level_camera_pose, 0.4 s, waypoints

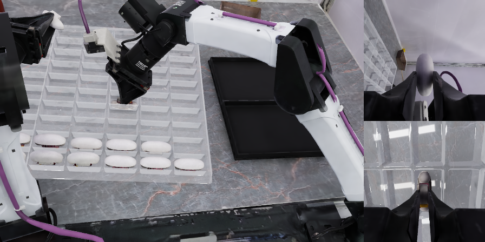R -27 675 606, -56 83 -10, -3 10 99, 13. L -190 534 657, 12 2 99, -2 -100 2, 22. Camera 713, 12 77 63, 99 -16 0
R493669402444583490497510599013 L453633414512502599498400502022

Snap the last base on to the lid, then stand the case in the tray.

R492649404438578490505516599000 L452633414512502599498400502000
